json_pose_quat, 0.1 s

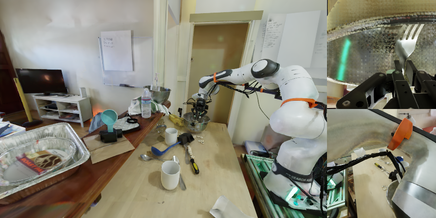R 423 -396 106, 10 71 -70, -99 15 1, 15. Camera 419 598 529, 26 -90 -34, -96 -29 4
{"arm": {"position": [0.423, -0.396, 0.106], "rotation": [0.290, -0.599, 0.701, 0.256], "gripper": 0.015}}

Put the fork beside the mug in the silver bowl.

{"arm": {"position": [0.431, -0.404, 0.093], "rotation": [0.293, -0.597, 0.706, 0.246], "gripper": 0.034}}
